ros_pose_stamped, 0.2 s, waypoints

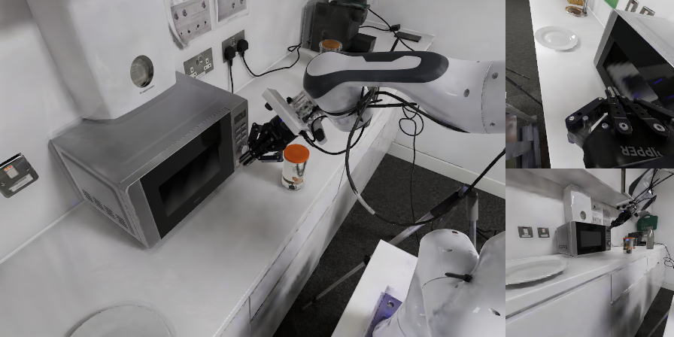R 515 -26 208, 44 68 -58, 89 -37 25, 2. Camera 149 442 769, 42 -57 -70, -81 -58 -1
pose: {position: {x: 0.5149, y: -0.0255, z: 0.2082}, orientation: {x: -0.706, y: -0.539, z: -0.432, w: 0.154}}
gripper: {position: 0.0024}

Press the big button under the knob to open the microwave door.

pose: {position: {x: 0.5441, y: -0.0661, z: 0.1782}, orientation: {x: -0.783, y: -0.457, z: -0.385, w: 0.175}}
gripper: {position: 0.0019}
